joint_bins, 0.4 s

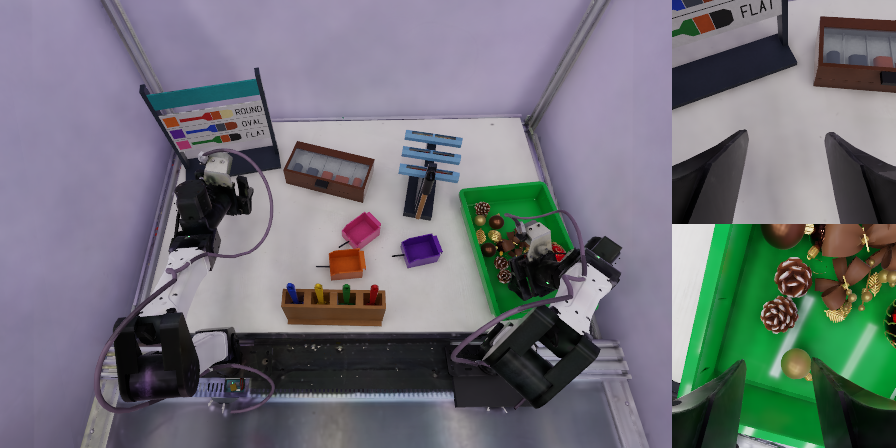R joints -47 61 37 -52 -33 -68, 173 -392 86, 52 24 -82, 42 -91 0, 52. L joints 4 67 36 13 15 5, 379 291 195, 93 -19 -30, -21 -98 0, 64. Camera -157 29 973, 48 2 -88, 0 -100 -3

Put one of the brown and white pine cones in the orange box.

143 137 115 158 133 146 146 128 128 128 128 128 128 188
